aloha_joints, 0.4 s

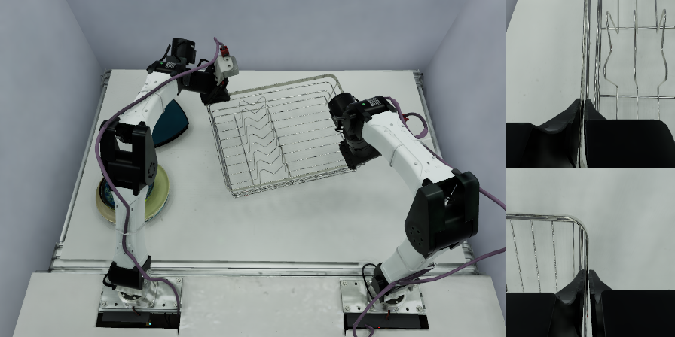R joints 20 95 82 -74 25 93, 308 -239 154, 18 -39 -90, -96 -29 -7, 4. L joints -10 130 117 -39 45 49, 531 105 158, 30 -77 -56, -95 -29 -11, 4. Camera -164 16 962, 49 1 -87, 1 -100 0
[-0.183, 2.269, 2.047, -0.677, 0.786, 0.863, 0.05, 0.341, 1.659, 1.426, -1.286, 0.444, 1.630, 0.04]

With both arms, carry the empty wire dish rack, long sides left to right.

[-0.156, 2.512, 2.395, -0.952, 0.933, 1.096, 0.00, 0.456, 1.664, 1.337, -1.331, 0.366, 1.940, 0.00]
